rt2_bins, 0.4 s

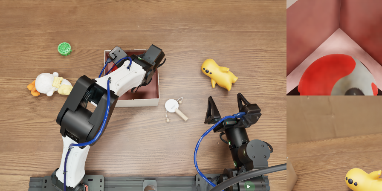R 245 -222 193, 98 16 -6, 15 -97 -18, 93. L 408 106 33, 44 47 -77, 72 -69 -1, 49. Camera 29 33 895, 31 -1 -95, -1 -100 1

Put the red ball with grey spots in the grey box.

0 128 128 128 128 128 128 0 128 128 128 127 129 127 139
